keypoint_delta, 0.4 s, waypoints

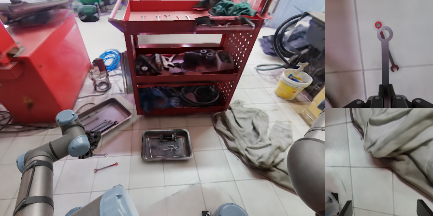R 691 688 352, -38 93 -1, 92 38 3, 88. L -382 813 419, 0 100 -1, 1 -1 -100, 10. Camera 959, 1 73 69, 100 -1 0

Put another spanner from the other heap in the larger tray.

R500500500500500500500500500 L470488559490500514509499490
